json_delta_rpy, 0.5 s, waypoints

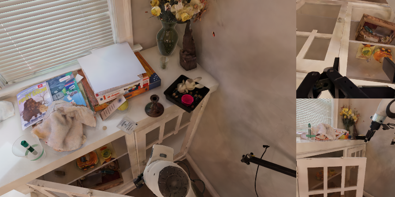R 473 -165 404, 36 -15 -92, 16 98 -9, 73. Camera 307 4 1153, 45 -43 -78, -69 -72 1

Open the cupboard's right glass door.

{"arm": {"position": {"x": 120.1, "y": -110.8, "z": -123.5}, "rotation": {"roll": 1.4, "pitch": -9.2, "yaw": -8.0}}}
